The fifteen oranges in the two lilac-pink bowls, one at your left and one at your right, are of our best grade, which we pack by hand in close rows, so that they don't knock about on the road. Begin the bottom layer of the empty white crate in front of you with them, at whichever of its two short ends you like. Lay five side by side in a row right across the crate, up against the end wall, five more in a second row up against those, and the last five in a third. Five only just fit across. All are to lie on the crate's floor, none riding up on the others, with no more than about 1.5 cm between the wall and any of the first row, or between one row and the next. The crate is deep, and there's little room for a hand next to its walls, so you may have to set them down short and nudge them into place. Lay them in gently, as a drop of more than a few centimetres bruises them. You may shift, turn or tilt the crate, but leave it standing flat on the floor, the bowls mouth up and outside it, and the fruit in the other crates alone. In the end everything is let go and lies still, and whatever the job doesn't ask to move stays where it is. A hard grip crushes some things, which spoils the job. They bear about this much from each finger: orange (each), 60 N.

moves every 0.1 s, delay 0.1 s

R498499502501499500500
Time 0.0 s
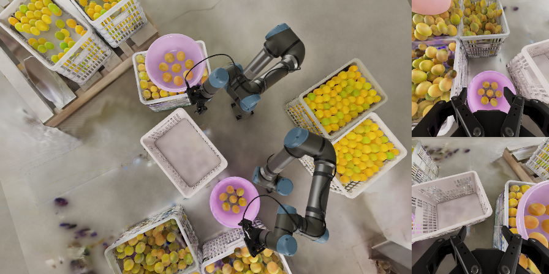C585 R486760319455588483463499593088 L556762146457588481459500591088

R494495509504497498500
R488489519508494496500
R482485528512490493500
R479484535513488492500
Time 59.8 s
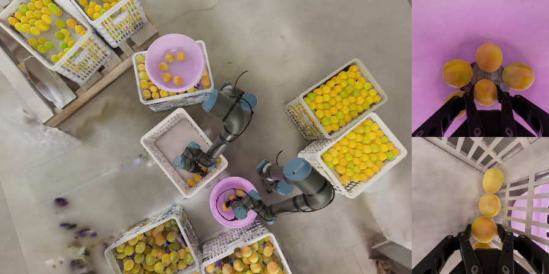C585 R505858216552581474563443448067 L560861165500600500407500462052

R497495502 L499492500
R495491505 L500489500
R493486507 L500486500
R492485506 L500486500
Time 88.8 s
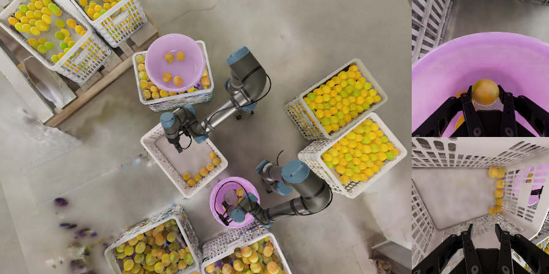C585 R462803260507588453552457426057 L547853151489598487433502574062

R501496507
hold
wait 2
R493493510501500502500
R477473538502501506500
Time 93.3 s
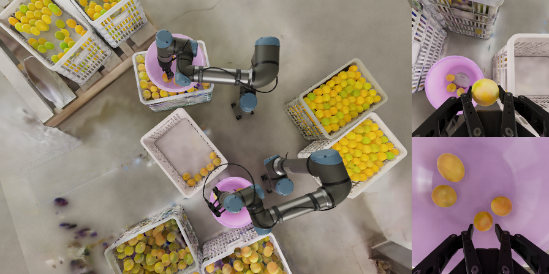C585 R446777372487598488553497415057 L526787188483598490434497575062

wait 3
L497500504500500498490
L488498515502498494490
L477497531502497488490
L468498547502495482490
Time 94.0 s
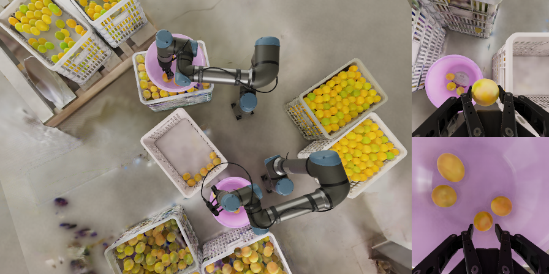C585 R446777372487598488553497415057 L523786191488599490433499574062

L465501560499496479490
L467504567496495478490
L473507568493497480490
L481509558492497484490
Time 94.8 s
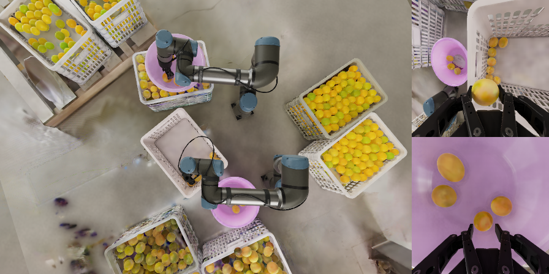C585 R446777372487598488553497415057 L507789225525595483432530567062

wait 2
L496518504499501498490
L488563515496503493490
L485620528492507488490
L490596523494505490490
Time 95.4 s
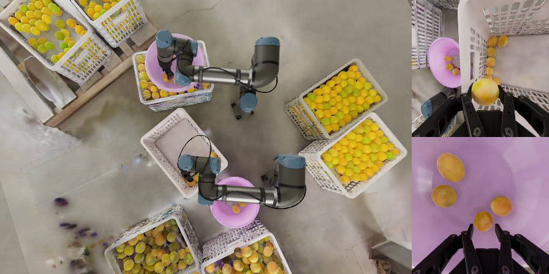C585 R446777372487598488553497415057 L505801228529593480435535568062

L501608525493506489490
L509606523492506490490
L514613524491507489490
L510554511496504495490
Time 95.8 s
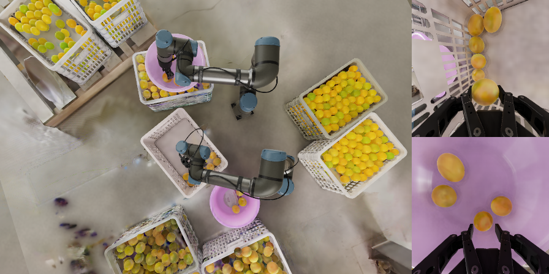C585 R446777372487598488553497415057 L505842238539586468446550568062

L504515503
hold
hold
hold
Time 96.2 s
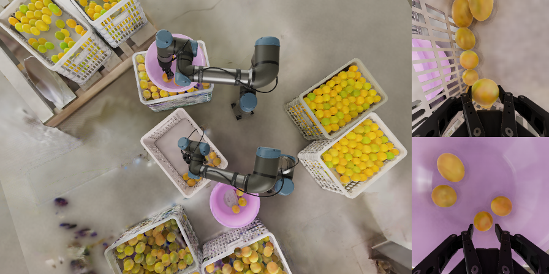C585 R446777372487598488553497415057 L506851239541584465449553568062

R499505500501499499518
R498509500501499499518
R498514499501499499517
R498515498
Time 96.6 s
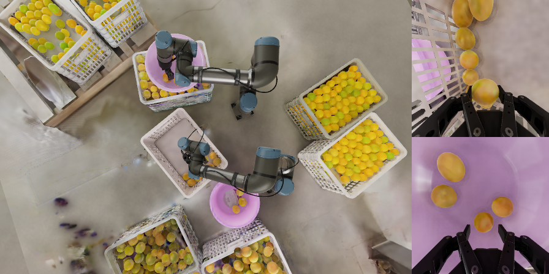C585 R446779372488599489554497416073 L506851239541584465449553568062

R498514498 L502505498
R498513498 L503511496
R498510498 L504513495
R498511498 L504513495
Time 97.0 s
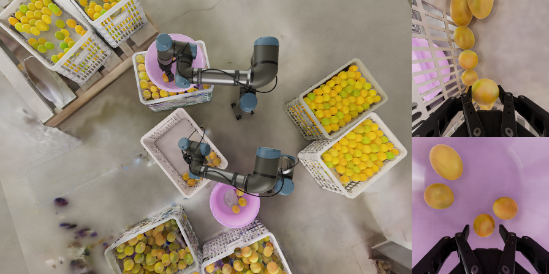C585 R446783371488599489554497416075 L507853239541584466449552568062

R497512498 L505514495
R498511498 L504511496
R498509498 L504510497
R499509498 L504510497
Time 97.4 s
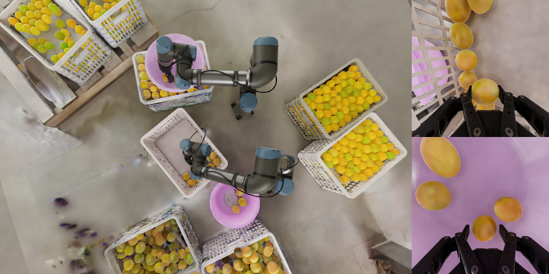C585 R445787371488599489554497416075 L509856237541585466449552568062

R498509498 L504510496
R499507499 L503508497
R499504499 L501506498
R500503499 L501504499
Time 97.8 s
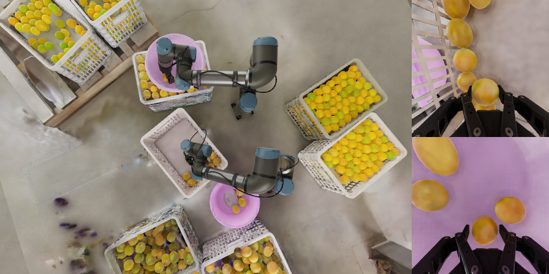C585 R445789371488599489554497416075 L510859237541585466449552568062

R499501499500500500460 L500503499499500500514
R499500500500500500460 L501502499499500500507
R499499500500500500460 L500502499499500500507
R499498500500500500460
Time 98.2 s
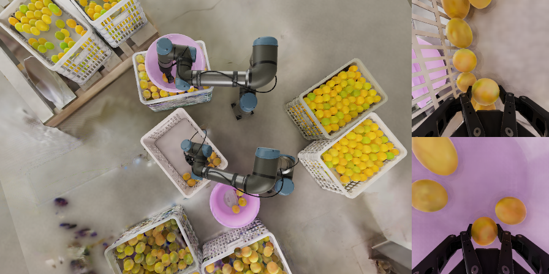C585 R445789370488599489554497416060 L510859236541584465449553568068

R500497500500500500460
R500497500500500500460
R500497500
R500495500
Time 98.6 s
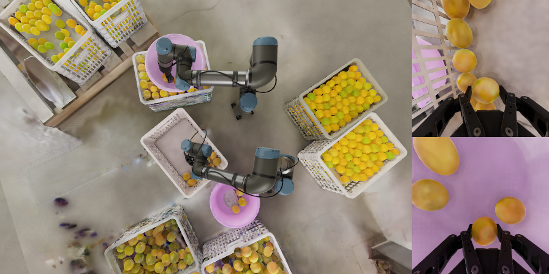C585 R445789370488599489554497416059 L510859236541584465449553568069

R501492501 L498496502
R502488501 L496491504
R502485502 L494487506
R502485502 L494487506
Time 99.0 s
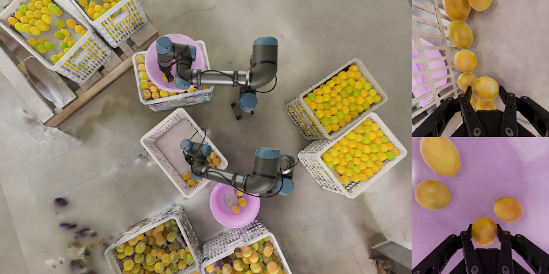C585 R445786371488599489554497416059 L509857237541584465449553568069

R502485503 L493487506
R503486502 L493487506
R502490502 L495492504
R501495501 L498497502
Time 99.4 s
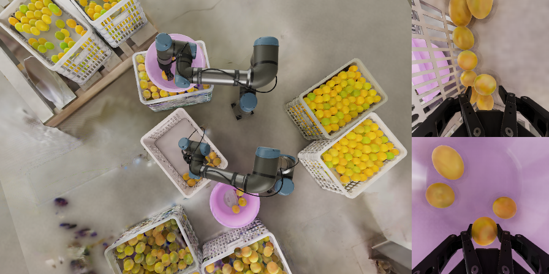C585 R446781371488599489554497416059 L507853239541584465449553568069

hold
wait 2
L493477492500499502500
L481419471501499507500
L476346442500498513500
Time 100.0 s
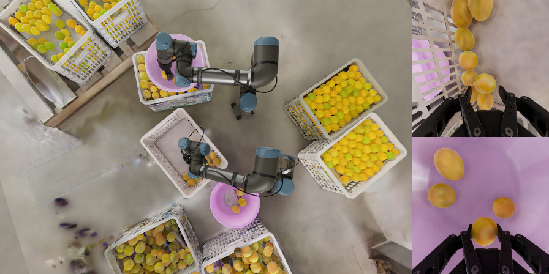C585 R446781372488599489554497416059 L505848238540585465448552568069

L484375452500499511500
L502362445499498512500
L521367445499498511500
L519381451499498510500
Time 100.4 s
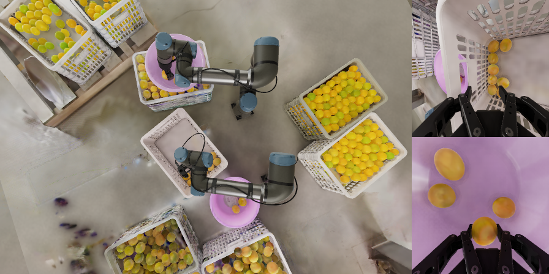C585 R446781372488599489554497416059 L501800219529589466440545567069

L519432472498499506500
L507478491
L506481492
hold
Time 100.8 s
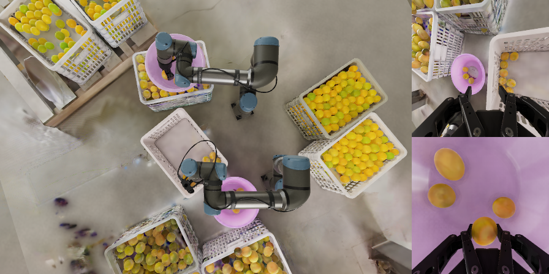C585 R446781372488599489554497416059 L507774209522591464436541565069

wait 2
L500502496
L500509487501497501500
L501520474502494503500
L503532459503490504500
L508542448503487505500
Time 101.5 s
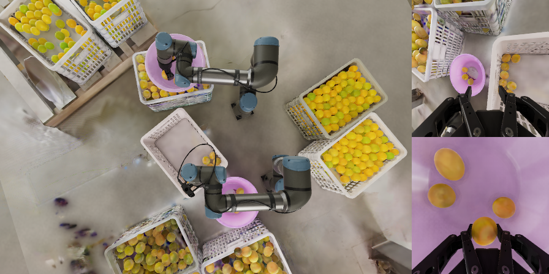C585 R446781372488599489554497416059 L507779203522592467432539562069

L514550438504484506500
L522557433504482507500
L531562430503481508500
L541566432503480509500
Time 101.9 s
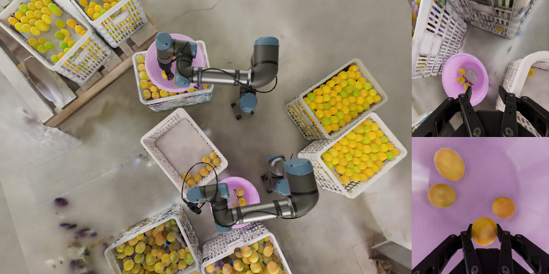C585 R446781372488599489554497416059 L513797181521595475419531549069

L550567436502480510500
L557567443502480510500
L562565452501480509500
L564562462500481509500
